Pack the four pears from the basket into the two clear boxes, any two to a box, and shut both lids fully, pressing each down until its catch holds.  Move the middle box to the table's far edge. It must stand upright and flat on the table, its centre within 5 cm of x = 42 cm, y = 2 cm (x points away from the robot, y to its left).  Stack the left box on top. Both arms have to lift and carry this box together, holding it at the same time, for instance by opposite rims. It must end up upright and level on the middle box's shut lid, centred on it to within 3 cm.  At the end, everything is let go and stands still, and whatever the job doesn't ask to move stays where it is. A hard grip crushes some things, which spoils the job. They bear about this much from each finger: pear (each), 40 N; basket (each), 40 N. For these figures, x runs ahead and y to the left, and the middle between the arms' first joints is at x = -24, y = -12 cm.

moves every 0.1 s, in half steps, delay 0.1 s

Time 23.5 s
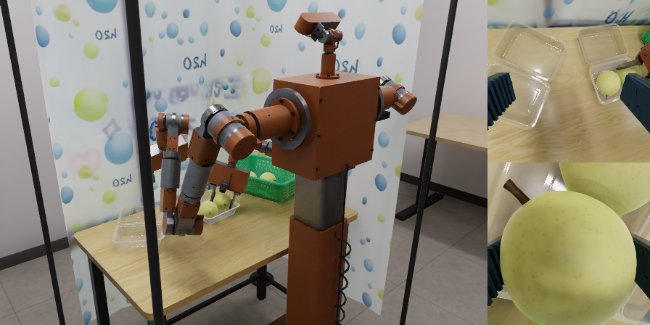C520 R476690642475596490407479529077e566641629 L429638598489581557586479547088e447648526

R500514500
R500504500
hold
hold
hold
R500502500500500500514
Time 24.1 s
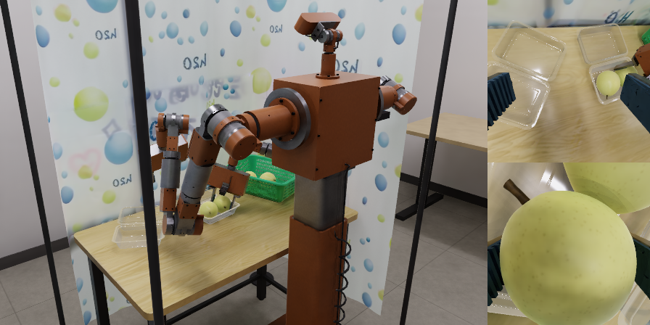C520 R476692642475596490407479529077e567641630 L429638598489581557586479547088e447648526

R502500501500500500512
R502500501500500500506
hold
hold
hold
R507476501
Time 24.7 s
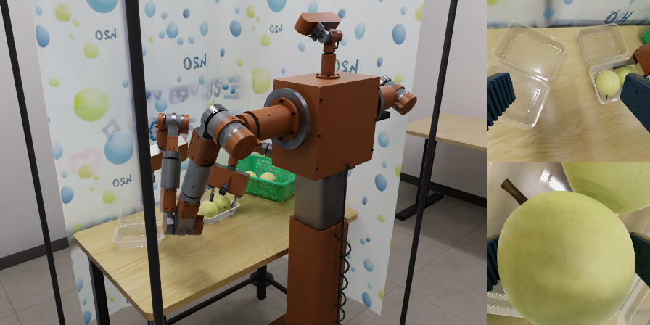C520 R475692642475596491407478529087e567641631 L429638598489581557586479547088e447648526

R513454503
R509442505
R509436505
R505458504503486503500e501490530
R500484500507472504500e507494538
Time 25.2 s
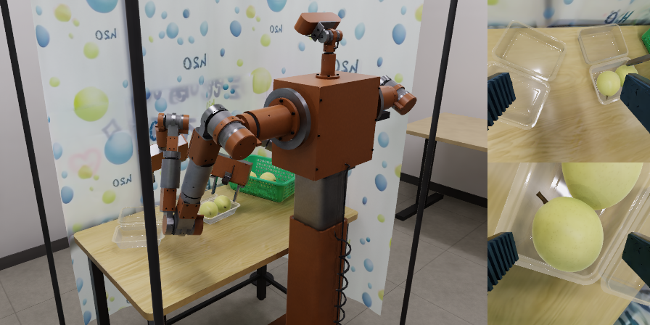C520 R478679643475596490406478526087e566639633 L429638598489581557586479547088e447648526

R502488504513458503500
R500482503516446506500
R499474502520432507500
R499468502522422508500
R497464503522418508500
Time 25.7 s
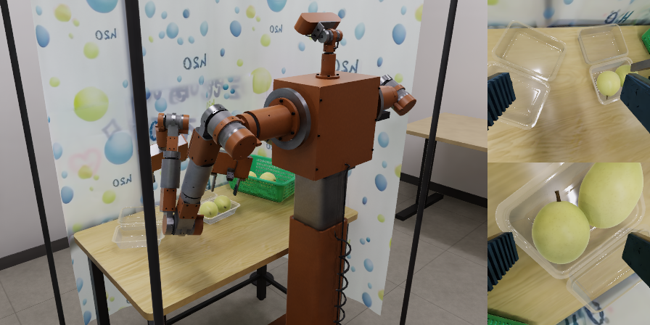C520 R478674642475596490408473472087e567635644 L429638598489581557586479547088e447648526

R497462503523418507500
R497462503525420508500
R496464502522420508500
R497470503519432506500
R499472504518444507500e492482512
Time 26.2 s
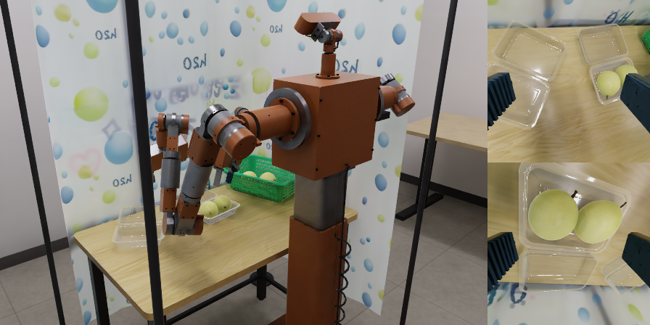C520 R477664642476597490458480411087e566626656 L429638598489581557586479547088e447648526

R499480502512458505500e494494498
R497486500506472502500
R499492502504484501500
R500496500504492501500
hold
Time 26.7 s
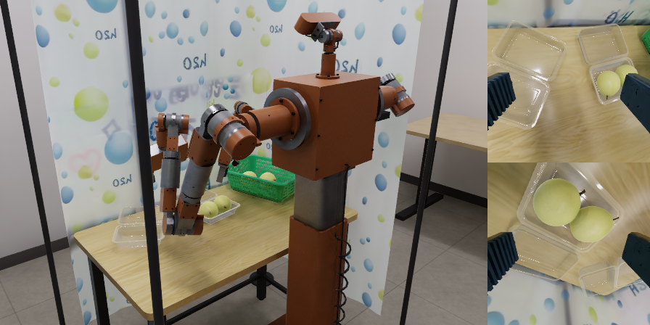C520 R476659642475596491488487402087e564623659 L429638598489581557586479547088e447648526

Re498506490
Re498508490
hold
hold
hold
